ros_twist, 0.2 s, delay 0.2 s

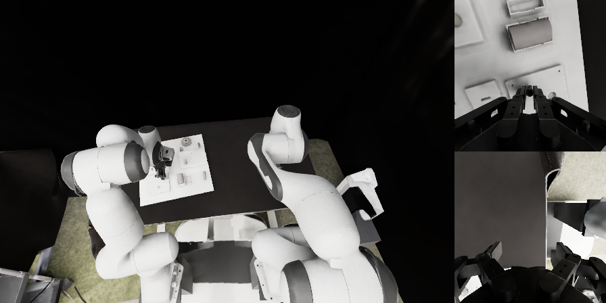R 323 -249 309, -2 0 -100, -100 0 2, 85. L 450 276 47, -18 0 -98, -98 9 18, 12. Camera -175 -33 1194, 55 -3 -83, -6 -100 -1

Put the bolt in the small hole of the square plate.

right_twist: {linear: {x: 0.000, y: 0.000, z: 0.000}, angular: {x: 0.00, y: 0.00, z: 0.00}}
right_gripper: {position: 0.085}
left_twist: {linear: {x: -0.013, y: -0.001, z: -0.015}, angular: {x: 0.02, y: -0.21, z: -0.01}}
left_gripper: {position: 0.000}
